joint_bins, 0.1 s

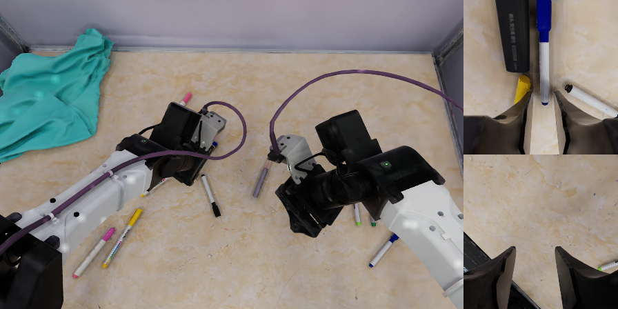R joints 21 95 77 -60 -23 -23, 278 -143 128, 3 45 -89, 73 -62 -28, 48. L joints -28 120 85 -29 4 7, 405 83 17, 34 -26 -90, -59 -81 1, 22. Camera 163 -17 747, 36 1 -93, 1 -100 -1

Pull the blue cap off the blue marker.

128 128 128 128 128 128 142 128 128 128 128 128 128 62
